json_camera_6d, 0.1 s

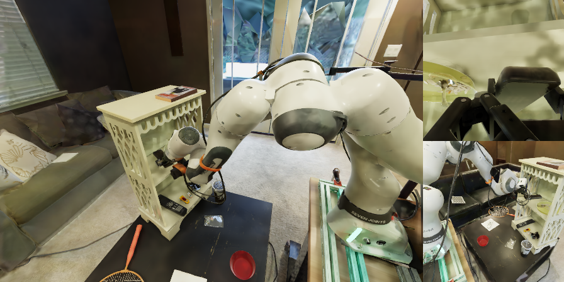R -228 103 854, -45 35 82, -72 40 -56, 55. Camera 967, -4 -85 -52
{"arm": {"position": [-0.228, 0.103, 0.854], "rotation": [0.527, 0.846, -0.074, -0.722, 0.400, -0.565], "gripper": 0.055}}

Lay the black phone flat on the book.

{"arm": {"position": [-0.184, 0.102, 0.813], "rotation": [0.530, 0.837, -0.136, -0.718, 0.358, -0.596], "gripper": 0.015}}
